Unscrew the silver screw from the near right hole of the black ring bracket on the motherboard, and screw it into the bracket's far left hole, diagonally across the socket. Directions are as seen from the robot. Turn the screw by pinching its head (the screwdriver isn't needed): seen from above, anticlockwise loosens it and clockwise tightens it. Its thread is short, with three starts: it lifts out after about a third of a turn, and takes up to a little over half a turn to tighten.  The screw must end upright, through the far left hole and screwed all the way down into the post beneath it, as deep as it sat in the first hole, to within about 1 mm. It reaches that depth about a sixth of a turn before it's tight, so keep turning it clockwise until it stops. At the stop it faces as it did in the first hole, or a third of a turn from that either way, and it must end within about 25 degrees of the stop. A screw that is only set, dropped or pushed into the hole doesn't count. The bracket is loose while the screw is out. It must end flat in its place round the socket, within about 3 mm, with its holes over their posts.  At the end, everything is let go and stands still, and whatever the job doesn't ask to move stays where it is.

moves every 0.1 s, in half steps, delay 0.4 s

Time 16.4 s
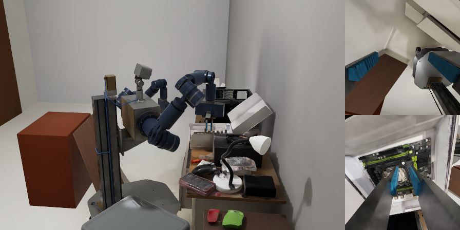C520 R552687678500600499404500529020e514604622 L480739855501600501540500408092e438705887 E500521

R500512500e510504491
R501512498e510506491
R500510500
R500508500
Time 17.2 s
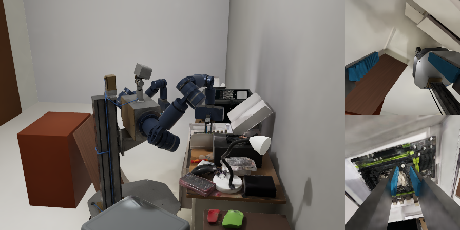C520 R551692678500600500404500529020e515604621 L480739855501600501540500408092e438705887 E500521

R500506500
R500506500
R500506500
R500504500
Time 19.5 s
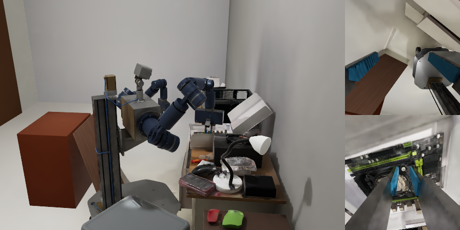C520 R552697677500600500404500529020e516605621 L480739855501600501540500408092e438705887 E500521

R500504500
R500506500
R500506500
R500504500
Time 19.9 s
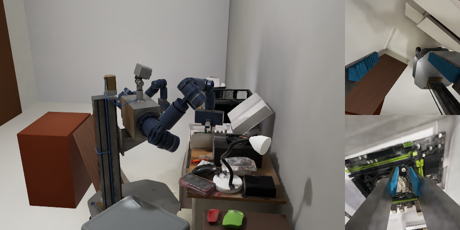C520 R552698677500600500404500529020e517605621 L480739855501600501540500408092e438705887 E500521

hold
hold
hold
hold
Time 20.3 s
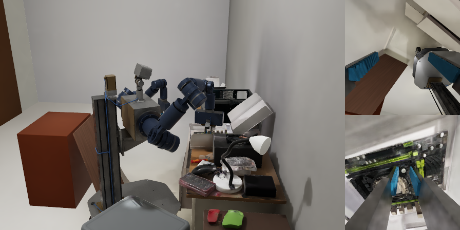C520 R551699677500600500404500529020e517605621 L480739855501600501540500408092e438705887 E500521

R500500500500500500495
R501500498500500500495
R500502500500500500491
R500502500500500500492
R500500500500500500494
R500500500500500500495
R500500500500500500495
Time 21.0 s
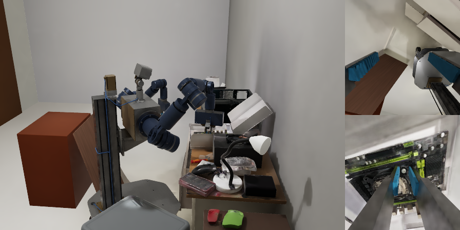C520 R552699677500600500404500529011e517605621 L480739855501600501540500408092e438705887 E500521

R500500500500500500495
R500500500500500500495
R500500500500464500505
R500500500500428500500
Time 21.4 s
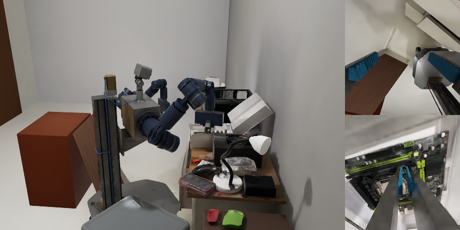C520 R552699677500600500404500529007e518606620 L480739855501600501540500408092e438705887 E500521

R501500498500414500500
R501500498500408500500
R500500500500412500500
R500498500499418502500
R500498500499424502500
R500500500500428500500
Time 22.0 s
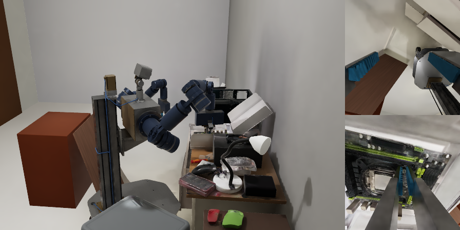C520 R552699677500600500406500467007e523609617 L480739855501600501540500408092e438705887 E500521

R500498500500428500500
R500498500500428500500e506504496
R500498500500428500500e498500499
R502498501500428500500
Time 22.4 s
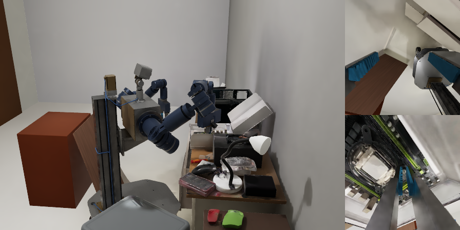C520 R552699677500600500446500416007e530613614 L480739855501600501540500408092e438705887 E500521

R500498500500426500500
R501500498500426500500e503502497
R501494498500458500500e483488503
R500488500500492500500
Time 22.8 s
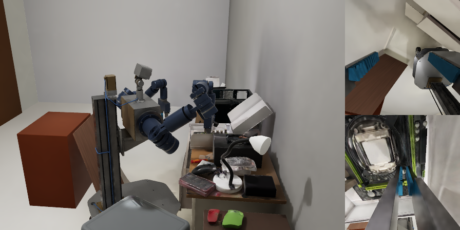C520 R552698677500600500493500400007e532614613 L480739855501600501540500408092e438705887 E500521

R500478500
R500472500e474480510
R500482500e476482509
R500494500
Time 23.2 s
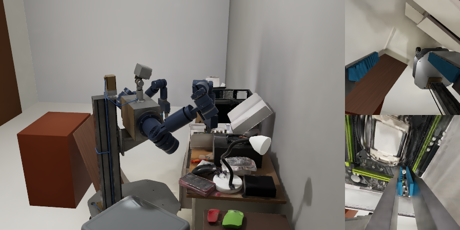C520 R551698677500600499526500403007e531614613 L480739855501600501540500408092e438705887 E500521

hold
hold
R509498509
R517496516
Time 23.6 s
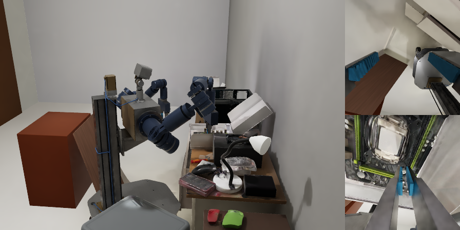C520 R552694677500600499526499404007e528612614 L480739855501600501540500408092e438705887 E500521

R521496518
R521496518e495490531
R521496518e492488534
R520494520
R517496516
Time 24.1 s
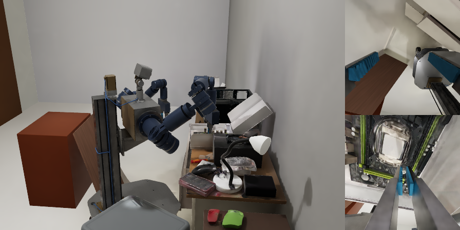C520 R555693679500600500526500403007e529611617 L480739855501600501540500408092e438705887 E500521

R517500516
R521500518
R521500518
R521502518e500498530
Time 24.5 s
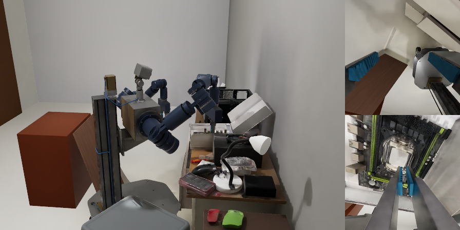C520 R559692683500600500526500403007e530611622 L480739855501600501540500408092e438705887 E500521

R521502518e499498532
R521500518
R519500517
R515502515
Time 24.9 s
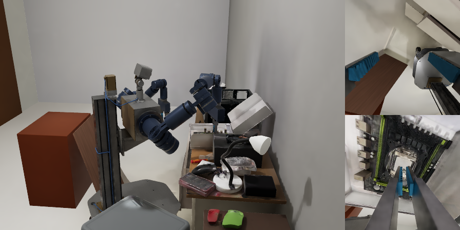C520 R563692687500600499526500404007e532611627 L480739855501600501540500408092e438705887 E500521

R514500513
R514500513
R513502510
R511502509
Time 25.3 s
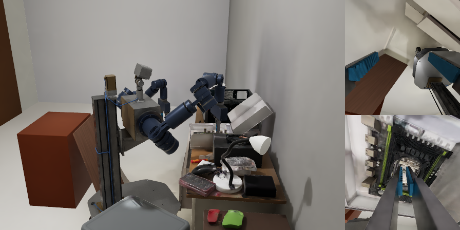C520 R567692691500600500526500403007e533612632 L480739855501600501540500408092e438705887 E500521

R509500509e496498520
R509500509e494498519
R508500508
R506500507
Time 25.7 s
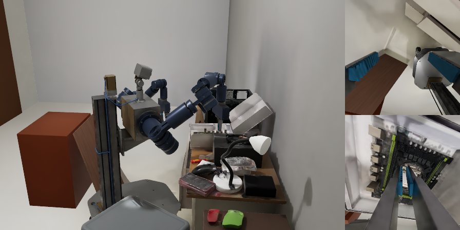C520 R570692693500600500526500403007e534613635 L480739855501600501540500408092e438705887 E500521

R507500505
R507500505
R505500504
R503504503
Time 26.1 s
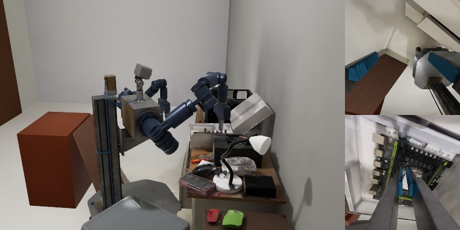C520 R572692694500600500526500403007e534613638 L480739855501600501540500408092e438705887 E500521

R502506501
R500506500
R502504501
R502504501
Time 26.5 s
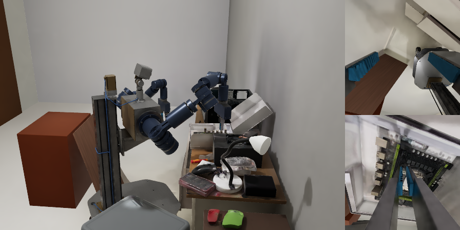C520 R572692695500600500526500403007e534613639 L480739855501600501540500408092e438705887 E500521

R500504500
R500504500
R500506500
R500506500
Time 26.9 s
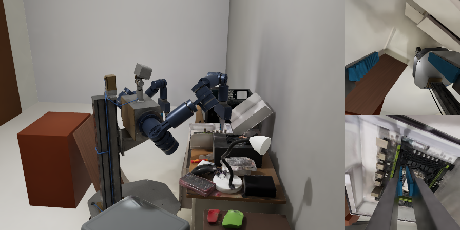C520 R573693696500600500526500403007e535613639 L480739855501600501540500408092e438705887 E500521

R500506500
R500504500
R500504500
R500506500
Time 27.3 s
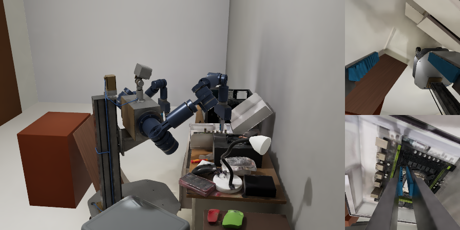C520 R573694696500600500526500404007e535614639 L480739855501600501540500408092e438705887 E500521

hold
hold
hold
hold
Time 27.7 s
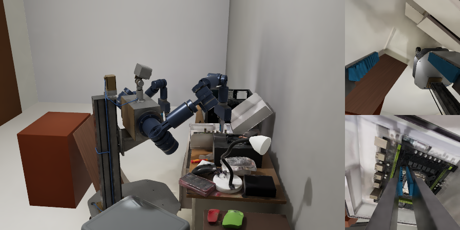C520 R573695696500600500526500404007e535614639 L480739855501600501540500408092e438705887 E500521

hold
R498502499
R498502499
R498504499
hold
R498504499
R498504499
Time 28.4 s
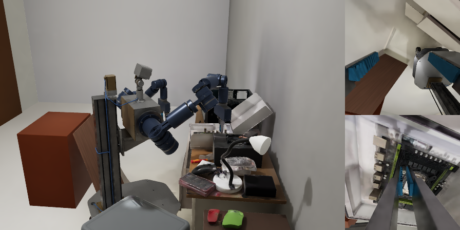C520 R572695696500600500526500404007e535614639 L480739855501600501540500408092e438705887 E500521

R500504500
R500506500
R500506500
R500504500
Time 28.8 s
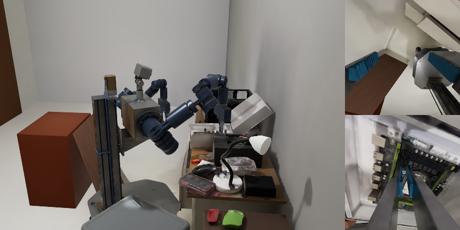C520 R572696696500600500526500404007e535614639 L480739855501600501540500408092e438705887 E500521

R498504499
R498506499
R500504500
R500504500
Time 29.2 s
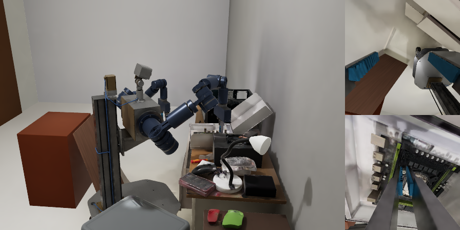C520 R572696696500600500526500404007e535614639 L480739855501600501540500408092e438705887 E500521

R500506500
R500504500
R500504500
R498504499
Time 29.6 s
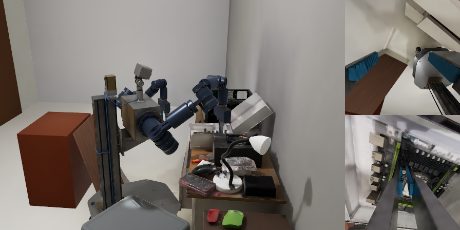C520 R572697696500600500526500404007e535614639 L480739855501600501540500408092e438705887 E500521

R498504499
R500504500
hold
hold
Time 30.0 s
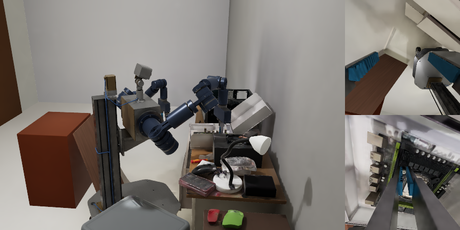C520 R572698696500600500526500404007e536614639 L480739855501600501540500408092e438705887 E500521

hold
hold
hold
R500502500
R500500500
hold
hold
R500498500
R498496499
R498494499
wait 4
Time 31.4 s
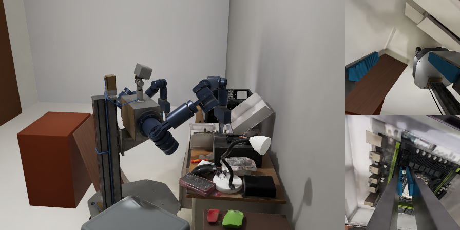C520 R572699695500600500526500404007e535614639 L480739855501600501540500408092e438705887 E500521

R502502501
R502504501
R502506501
hold
R500502500500534500500
R500502500500568500500
R500502500500576500500
R500502500500576500500
R502502501501576498500
R500502500501576498500
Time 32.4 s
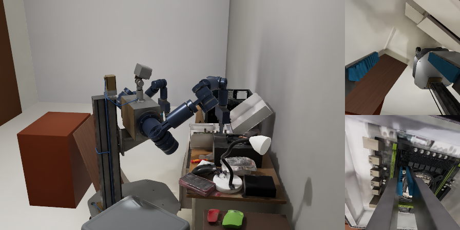C520 R572699695500600500501500400007e534613640 L480739855501600501540500408092e438705887 E500521

R500500500500576500500
R499500502500576500500
R499502502500576500500
R500500500500576500500e498500504
